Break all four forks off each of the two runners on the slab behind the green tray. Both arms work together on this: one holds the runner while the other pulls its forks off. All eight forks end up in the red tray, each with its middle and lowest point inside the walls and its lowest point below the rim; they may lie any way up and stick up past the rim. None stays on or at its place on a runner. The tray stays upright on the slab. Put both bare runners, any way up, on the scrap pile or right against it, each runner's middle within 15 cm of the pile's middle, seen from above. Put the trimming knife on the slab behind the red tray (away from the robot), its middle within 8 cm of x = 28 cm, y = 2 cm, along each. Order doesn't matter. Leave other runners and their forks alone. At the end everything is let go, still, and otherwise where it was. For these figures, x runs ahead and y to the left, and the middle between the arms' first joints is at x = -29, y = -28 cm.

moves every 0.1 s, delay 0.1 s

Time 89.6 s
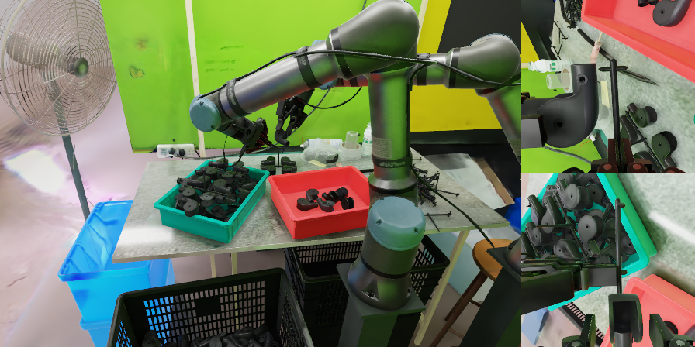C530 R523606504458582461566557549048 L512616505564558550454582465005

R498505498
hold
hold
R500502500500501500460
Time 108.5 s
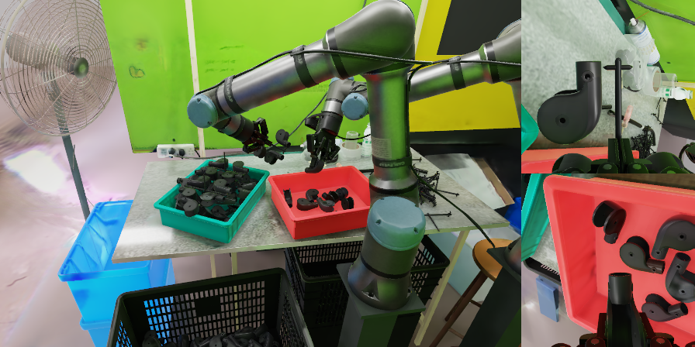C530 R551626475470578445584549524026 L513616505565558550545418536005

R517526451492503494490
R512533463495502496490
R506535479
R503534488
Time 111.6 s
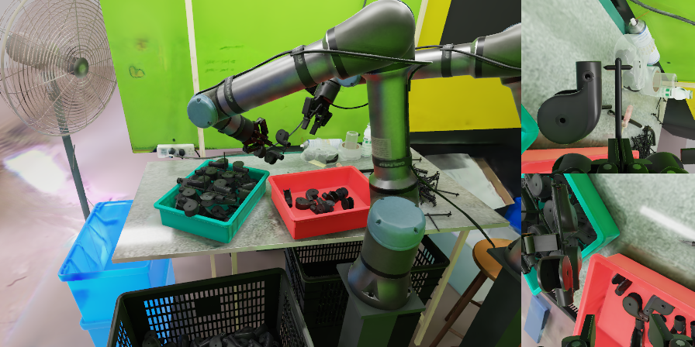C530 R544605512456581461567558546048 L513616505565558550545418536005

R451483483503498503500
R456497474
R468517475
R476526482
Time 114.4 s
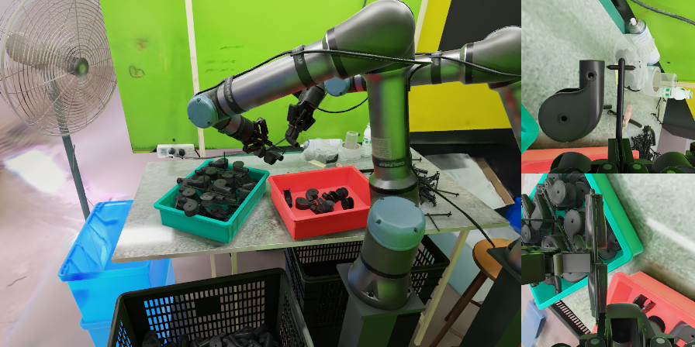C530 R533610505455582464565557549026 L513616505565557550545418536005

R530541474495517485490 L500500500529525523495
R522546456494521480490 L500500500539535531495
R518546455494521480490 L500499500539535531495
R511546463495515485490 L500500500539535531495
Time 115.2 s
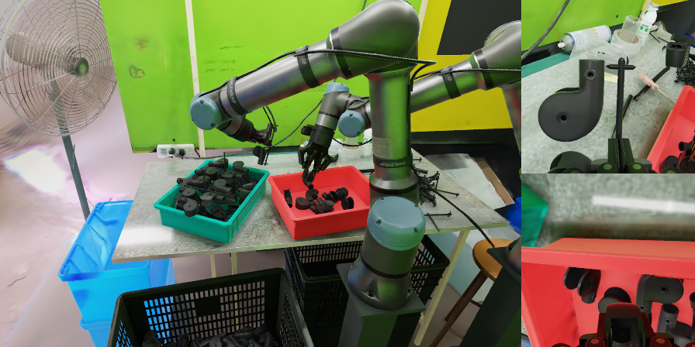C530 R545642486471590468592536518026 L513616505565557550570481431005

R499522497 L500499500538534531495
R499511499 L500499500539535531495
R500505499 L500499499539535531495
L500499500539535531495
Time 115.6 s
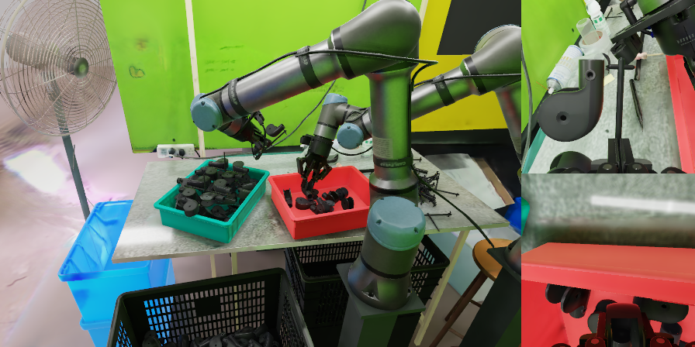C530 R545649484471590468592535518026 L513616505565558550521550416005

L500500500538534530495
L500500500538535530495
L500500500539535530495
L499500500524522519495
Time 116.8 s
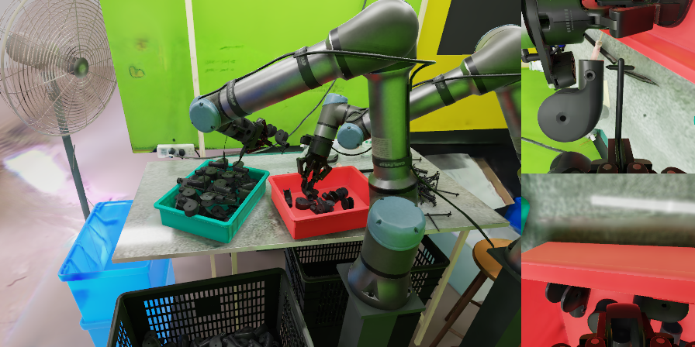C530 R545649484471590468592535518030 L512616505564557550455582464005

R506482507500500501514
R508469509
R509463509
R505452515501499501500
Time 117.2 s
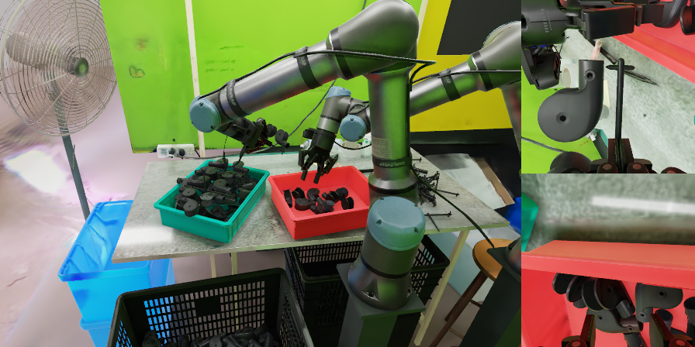C530 R547642487471590468592536518048 L512616505564557550455582464005

R502448521501497503500
R492449538503493508500
R485455549504490511500
R479462559506487513500
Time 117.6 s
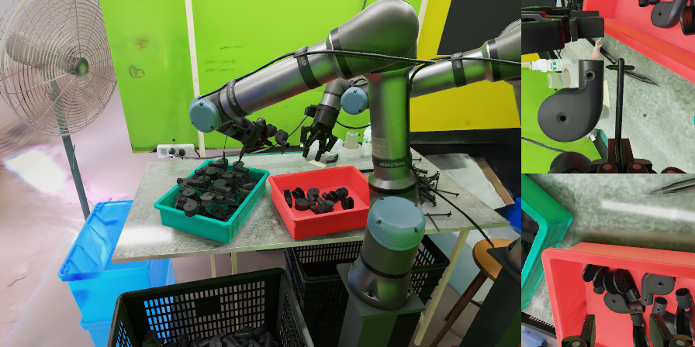C530 R547623496467589468588541524048 L512616505564557550455582464005

R479466559506487512500
R478467560506486513500
R476466559505487513500
R465466535504489511500
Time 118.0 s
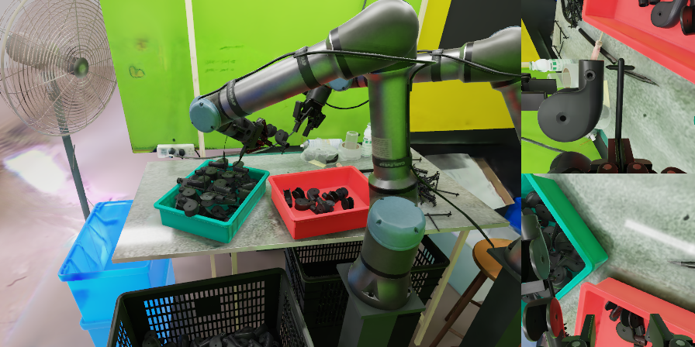C530 R539609518458585469574552542048 L513616505564557550455582464005

R455466512503492508500
R452480484501496503500
R455495474
R466517474
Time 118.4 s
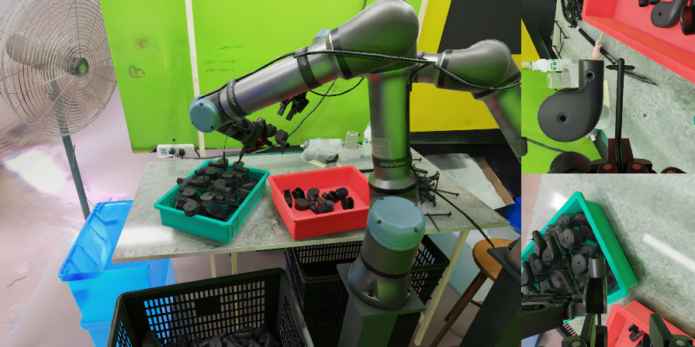C530 R523598522453582468565557550048 L513616505564557550455582464005

R474527483
R485529490
R488524491
R494514496
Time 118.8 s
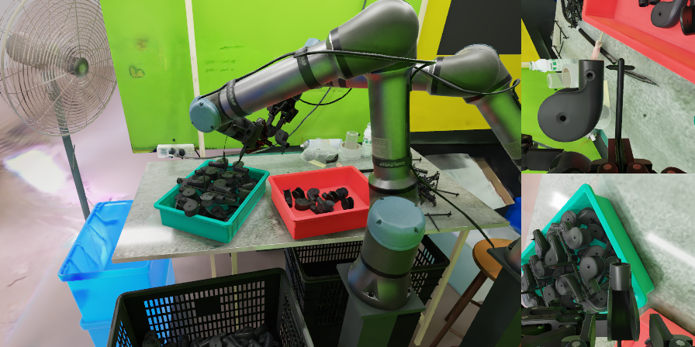C530 R514606516453582468565557550048 L513616505564557550455582464005

R497508498
R500503500
R500503500
R500503500
R500502500
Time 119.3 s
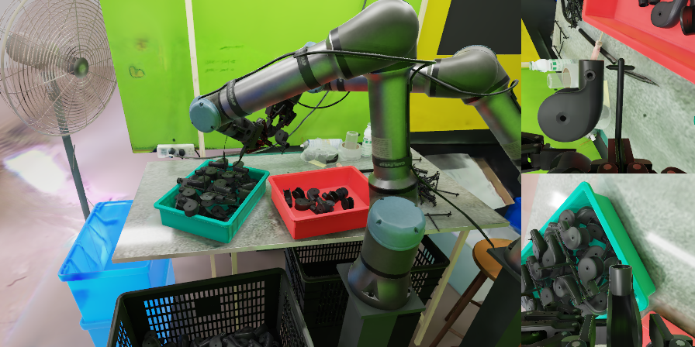C530 R513608515453582468565557550048 L513616505564557550455582464005

hold
hold
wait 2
R499502499501500500460
R497504499501500500460
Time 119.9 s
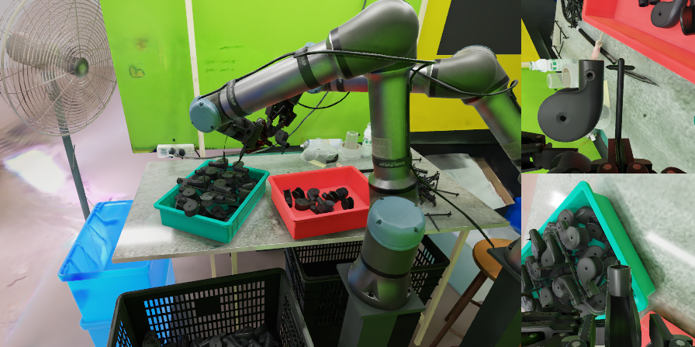C530 R513609515453582468565557550048 L513616505564557550455582464005

R497504498501499500460
R498500499500499501470
R500495505500500500474
R500491509500500500474
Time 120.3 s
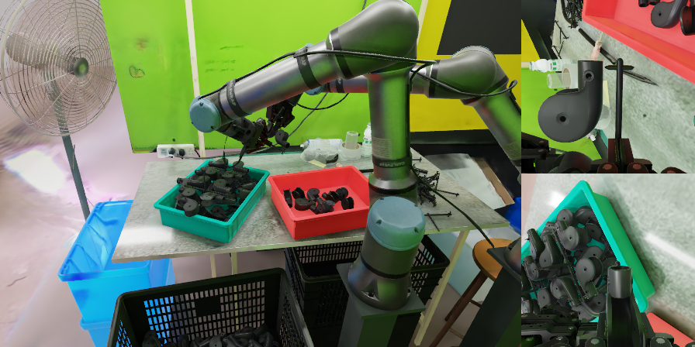C530 R513609515453583468565556551026 L513616505564557550455582464005

R507492518500500500474
R514495524
R529507524
R536515518
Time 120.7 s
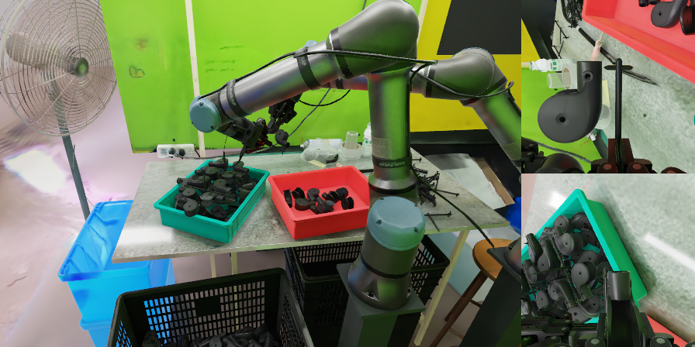C530 R516608521454583468565556551026 L512616505564557551455582464005

R545518494496502497490
R546514472492503494490
R545512451489504492490
R542511447490503493490
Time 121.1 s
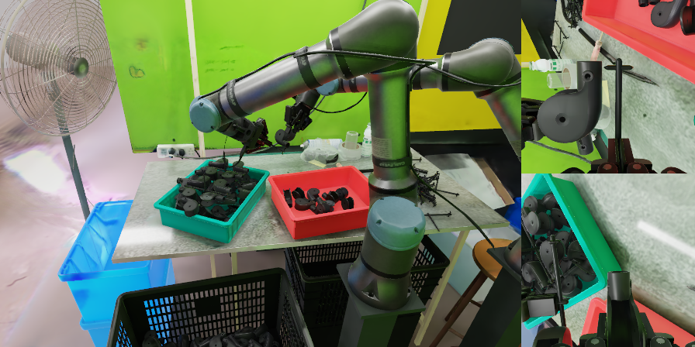C530 R534616515458583462571556544026 L512616505564557550455582464005

R540511444491503493490
R540511444491503492490
R540511444490503492490
R540511444490503492490
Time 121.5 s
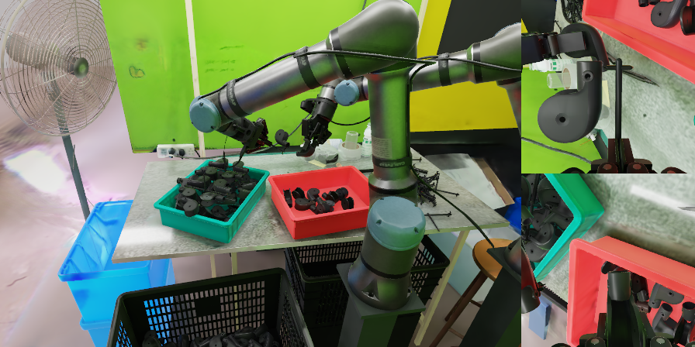C530 R548621496464582454577553535026 L512616505564557550455582464005

R541511444490503493490
R540511444491503493490
R539512446490503493490
R537514447490503492490
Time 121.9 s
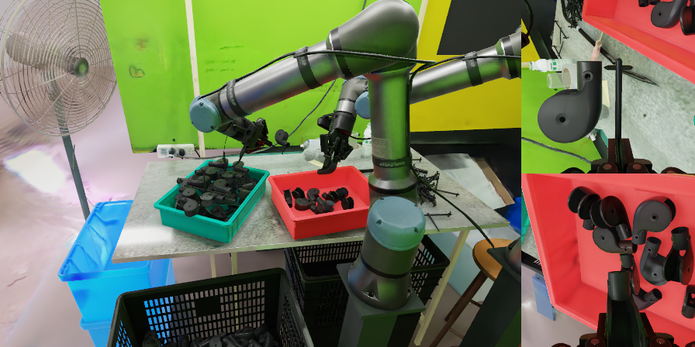C530 R563626475471578445584549525026 L512616505564557550455582464005

R529522455492503494490
R521528462494502495490
R510531474497501498490
R505530482
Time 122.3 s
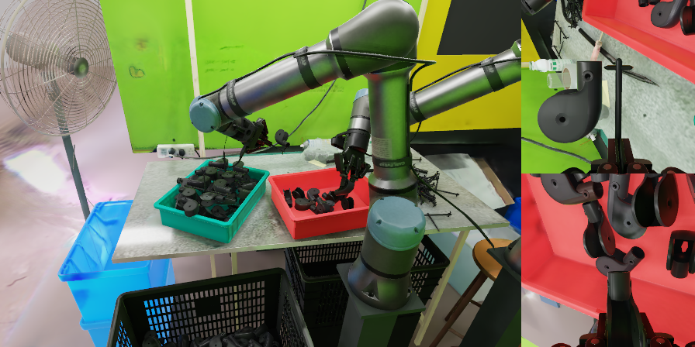C530 R573635459475575439588544517026 L512616505564557550455582464005

R500525490
R499520494
R498509497
R499504498
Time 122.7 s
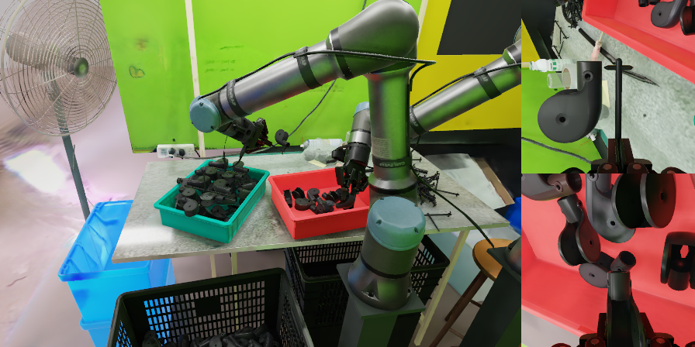C530 R573644456475574438588544517026 L512616505564557550455582464005

R500499499
hold
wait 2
R500498501500500500522
R500498501500500500522
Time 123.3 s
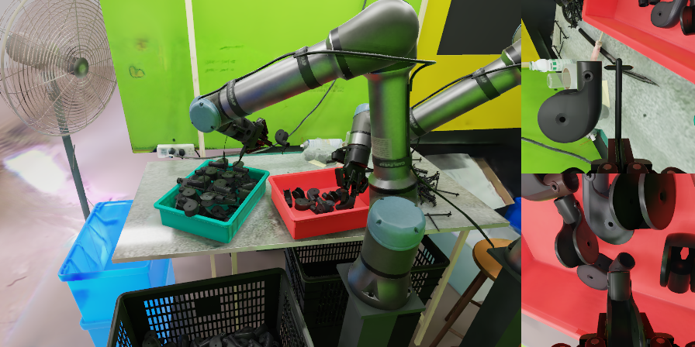C530 R573644455475574438588544517026 L512616505564557550455582464005

R502491507500500500522
R504484513500500501514
R507471517
R509464517
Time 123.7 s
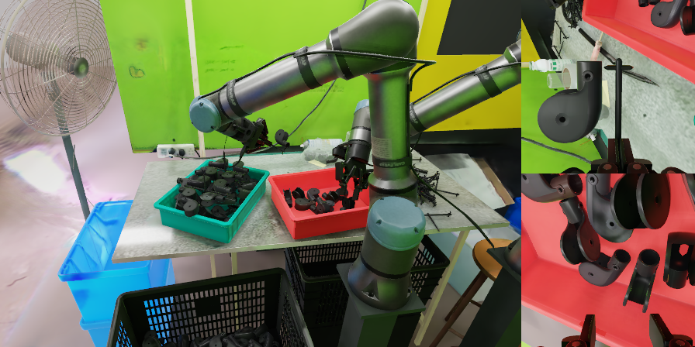C530 R575640458475574438588544517048 L512616505564557550455582464005

R502454522503500502500
R495450528505499504500
R480457542509497507500
R471466554510496508500
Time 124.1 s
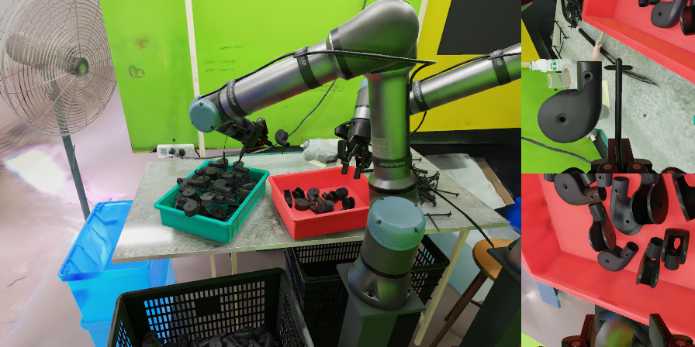C530 R574624467473576441586547520048 L512616505564557550455582464005

R464476562512495510500
R464478562512495510500
R464480561513495511500
R463479562513495510500
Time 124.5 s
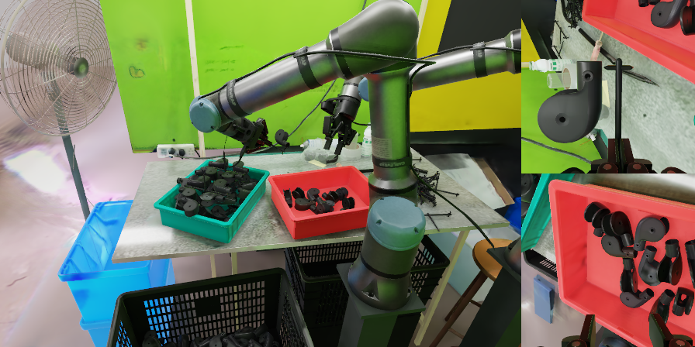C530 R562614489466580451578553533048 L512616505564557550455582464005

R463479561513495511500
R462479561513495510500
R454476539510496509500
R446472518508497507500
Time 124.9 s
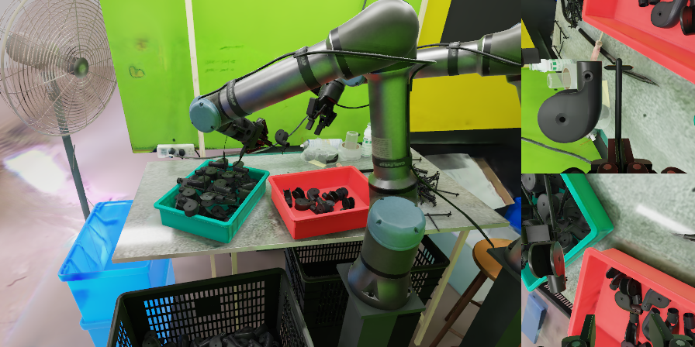C530 R548605511457582462568557547048 L512616505564557550455582464005

R447482487504498503500
R452494474
R465515473
R474526481
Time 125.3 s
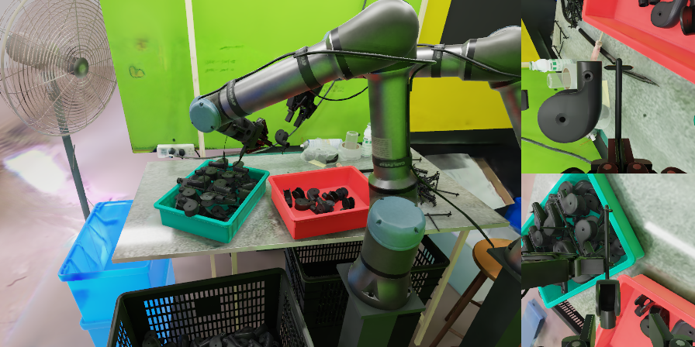C530 R529599507455582466564557551048 L512616505564557550455582464005

R485529489
R488524490
R494514495
R497508498
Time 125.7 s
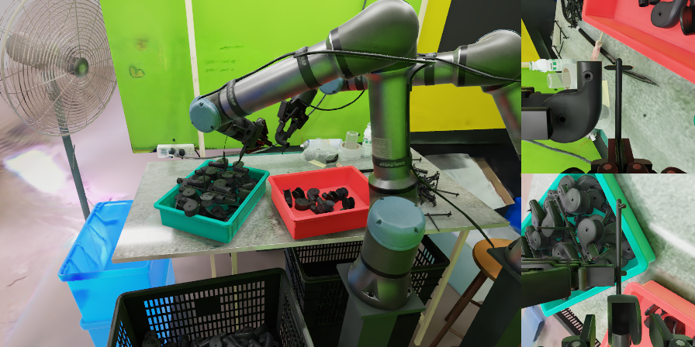C530 R523607503455582466564557551048 L512616505564557550455582464005

R500503500
R500502500
hold
hold
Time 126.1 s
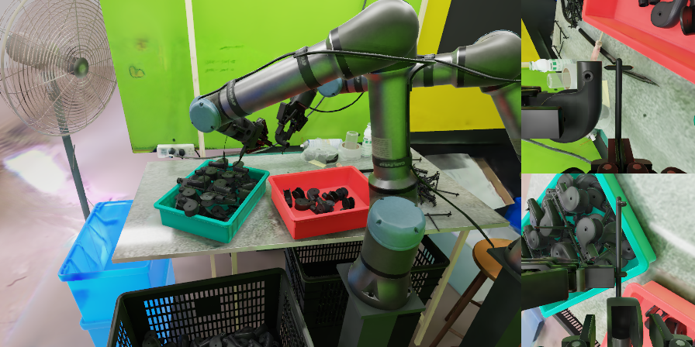C530 R523608503455582466564557551048 L512616505564557550455582464005

R498504500499501500460
R497506499499501500460
R497505499499501500460
R499503499500500499470
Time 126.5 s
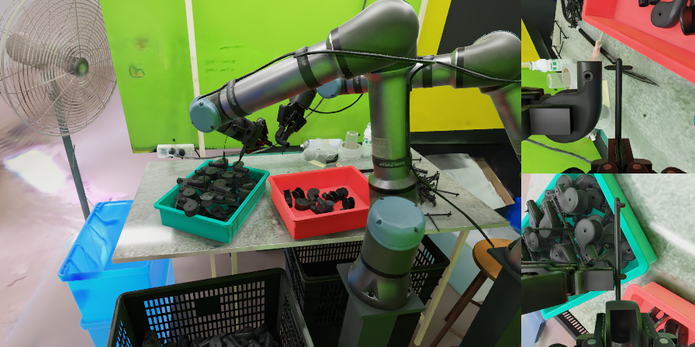C530 R522609503454582465565557550028 L512616505564557550455582464005

R504498498500500499474
R509493497500500500474
R519493502500500500474
R525495507
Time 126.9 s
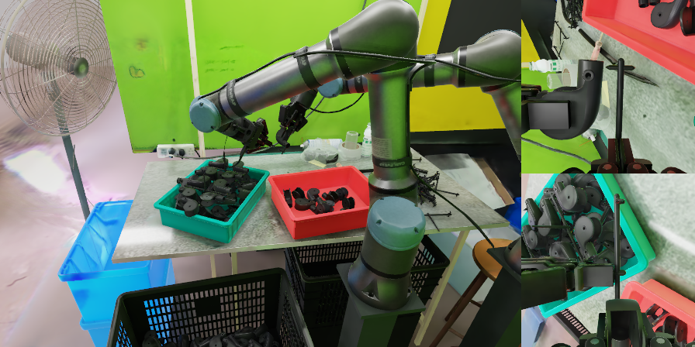C530 R524608502455582466565557550026 L513616505565557550455582464005

R535507515
R539514517500499500490
R547520501505488503490
R551520482510478506490
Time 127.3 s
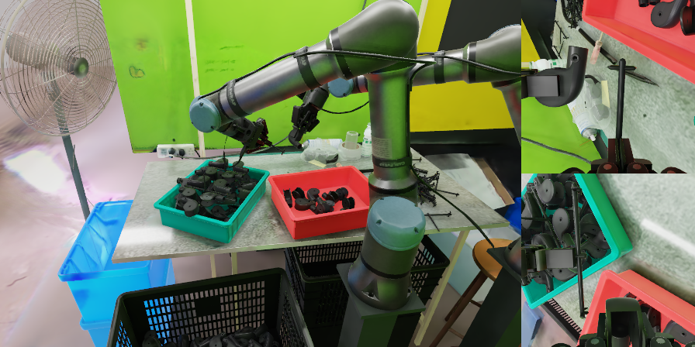C530 R537612506456583465564557552026 L513616505564557550455582464005

R553519464513471508490
R551518460513472507490
R549517456513471507490
R549518455514471507490
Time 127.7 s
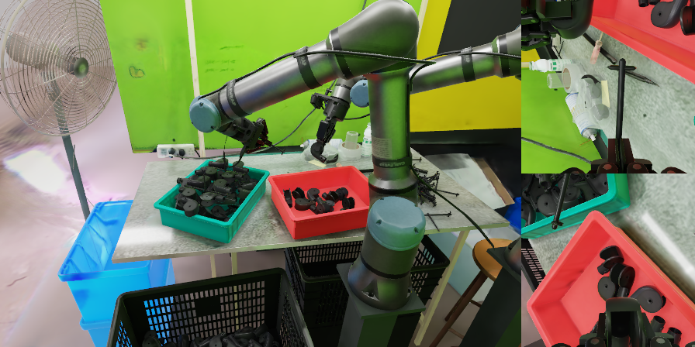C530 R556619494461584463537551578026 L513616505564557550455582464005

R549518455513471508490
R549518455513472508490
R547519457513471507490
R546520457514471507490
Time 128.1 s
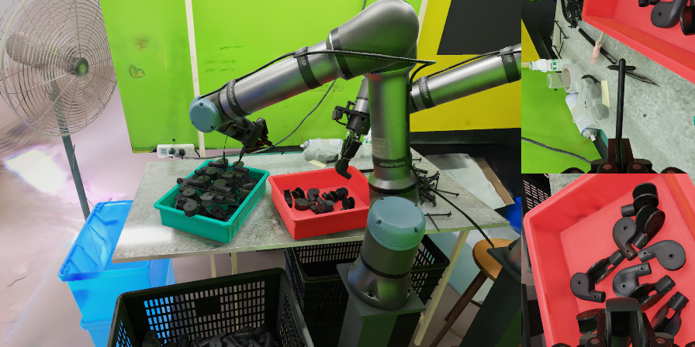C530 R574627477467587464501538592026 L513616505564557550455582464005

R536527465511476506490
R527533471508482505490
R513535482504491502490
R506533487502496501490
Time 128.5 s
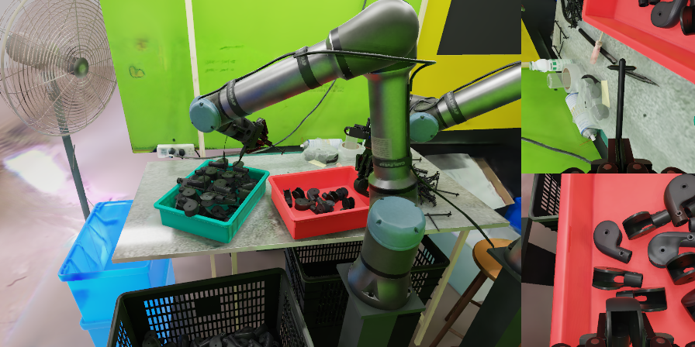C530 R586637465470590467472525593026 L513616505564557550455582464005

R500526494
R500521496
R499510499
R500504499
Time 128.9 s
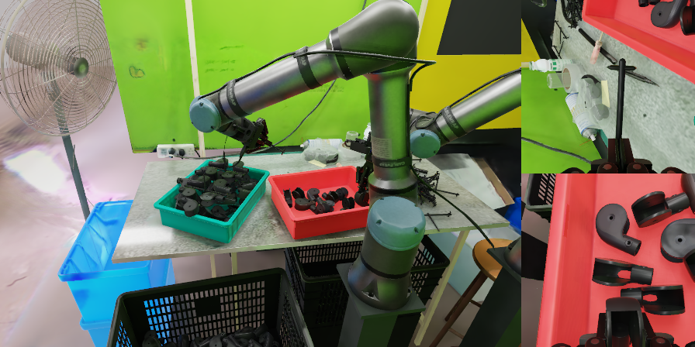C530 R587646462470590467471524593026 L513616505564557550455582464005

hold
hold
R500499500500500500522
R501499501500500500522
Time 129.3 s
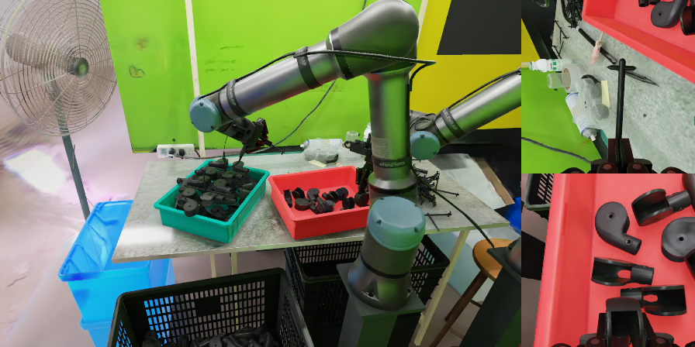C530 R587647462471590467471524593026 L513616505564557550455582464005

R503490504500500500522
R506481507500500500514
R508466510 L511500501499501501495
R509459510 L521500502
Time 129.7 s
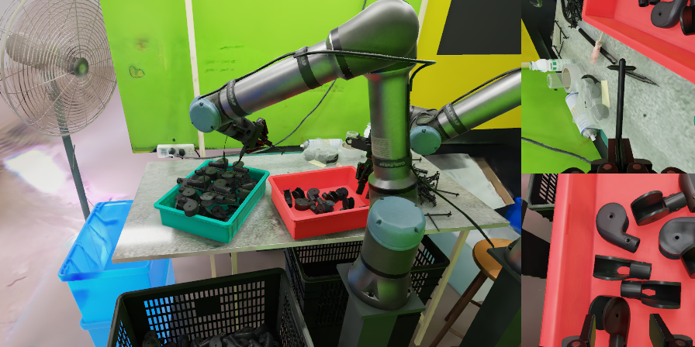C530 R589643463471590467471524592048 L513616505564558550455582464005

R507449518498505499500 L536500503499502502495
R506444525495509497500 L542500503499502503495
R502446543491517493500 L554500504498503504495
R500451554489521491500 L560500505497503504495
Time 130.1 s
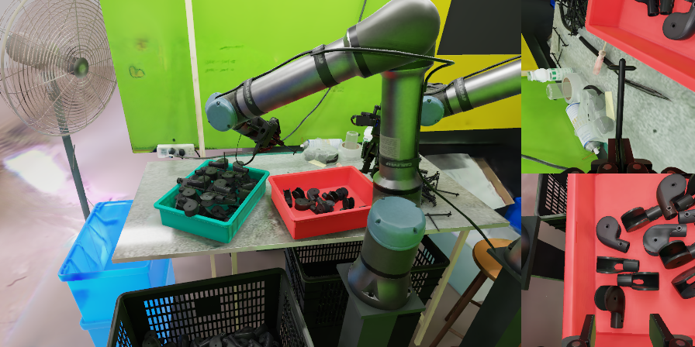C530 R591624471471589466479529593048 L525616506564560548452580464005

R498457563487525490500 L567500505497504504495
R498459563486526489500 L569500506497504504495
R498460564485527489500 L571501505497504505495
R498460564485527489500 L571501506497503505495
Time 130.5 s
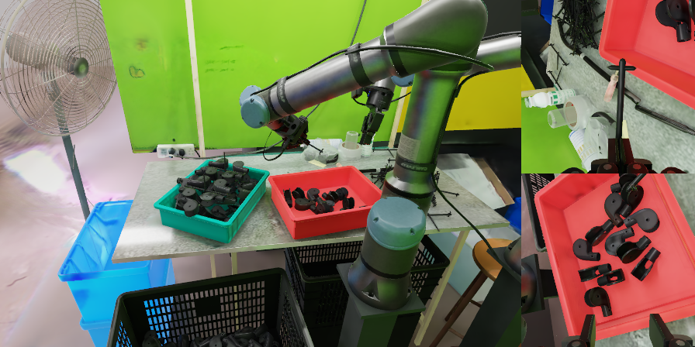C530 R591608493471587460512545589048 L550616508563565543446576464005

R498461564486526489500 L571501505498503505495
R498462563486525489500 L571501506498503504495
R498466557487523490500 L571501505497504504495
R499469551488521491500 L571501505497504504495
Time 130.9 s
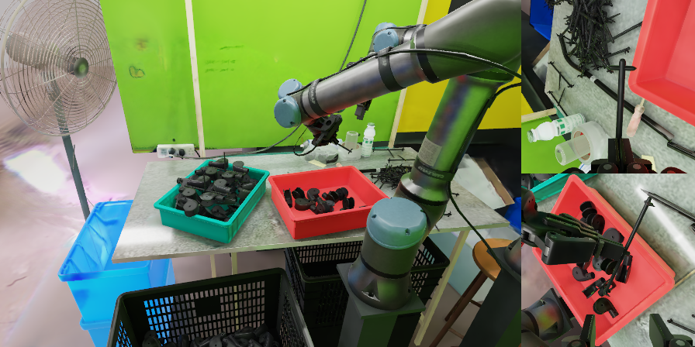C530 R590593516469583454546555569048 L576617510560570539440571464005

R498476540491517493500 L571501505497504505495
R499480534493514494500 L571501505497504505495
R499490519496508497500 L571501505497504505495
R500496509498503498500 L570502505497503504495
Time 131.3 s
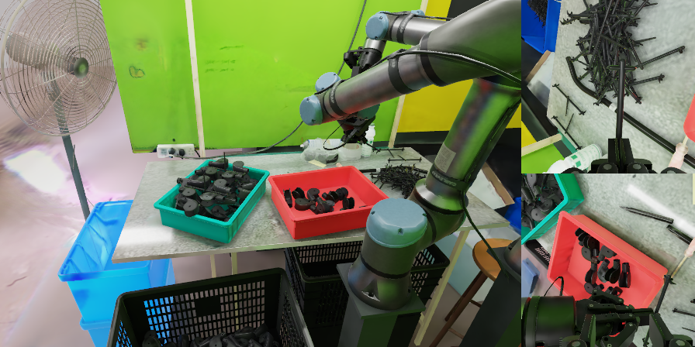C530 R590584531466581452564557551048 L602617512557575533434566465005

L569507505497503505495
L569512506497504505495
L564524506497504505495
L558533506497504505495
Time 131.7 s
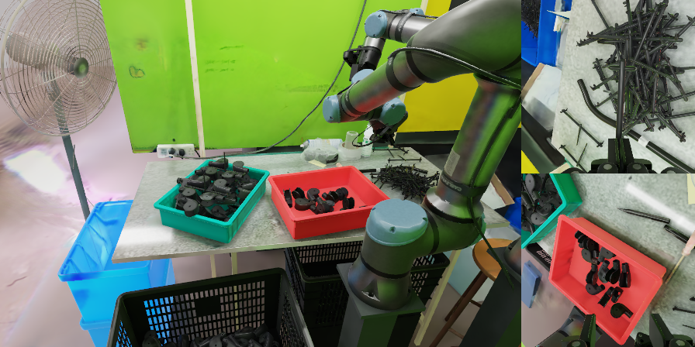C530 R590583532466581452565557550048 L628620514554579527428561466005

L545541504497503505495
L536542503497503504495
L523539502498502503495
L517535502498502503495
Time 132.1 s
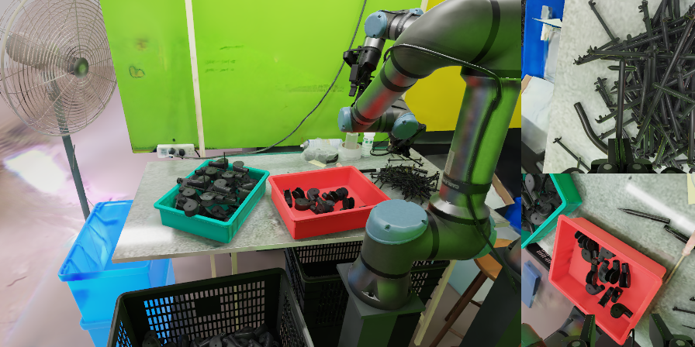C530 R590583532466581452565557550048 L644634515551583522424555466005

L511526502499502502495
L509520501
L504509501
L502504500
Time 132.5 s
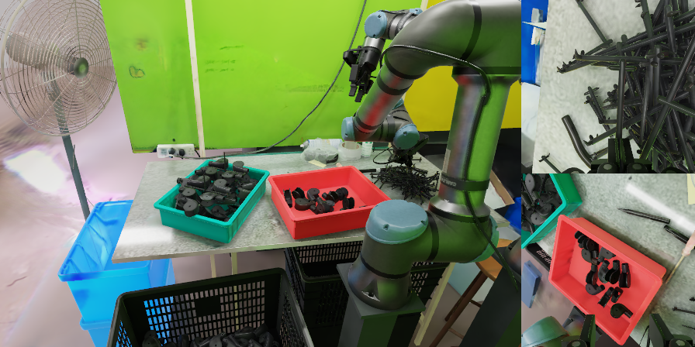C530 R590583532466581452565557550048 L648643516549585520422553467005

hold
hold
L500500499499500501514
L499500499499500501514
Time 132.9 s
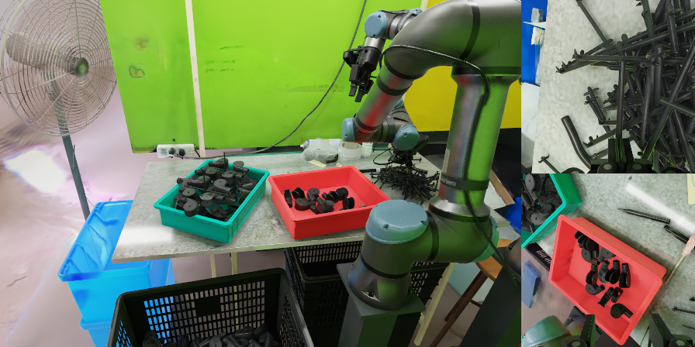C530 R590583532466581452565557550048 L648643516549585520422553467005

L495492497500500500514
L490484496
L484472493
L481466492
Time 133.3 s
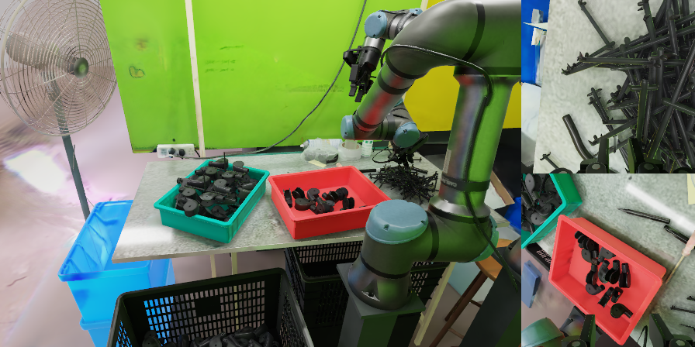C530 R590583532466581452565557550048 L646640515549585520422553467018

L476457491
L473452491
L473451493
L476455494
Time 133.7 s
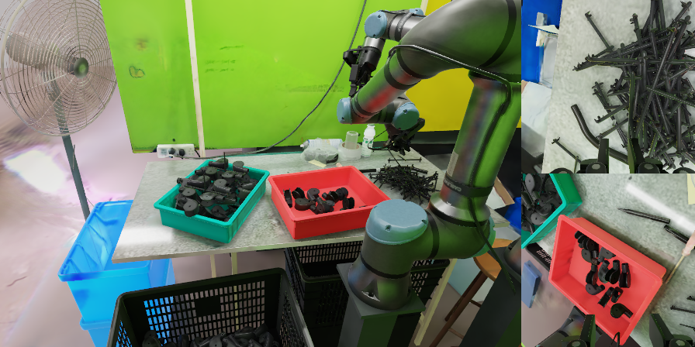C530 R590583532466581452565557550048 L637625512549585520422553467018

L481464496
L484469497
L491483499
L496492500
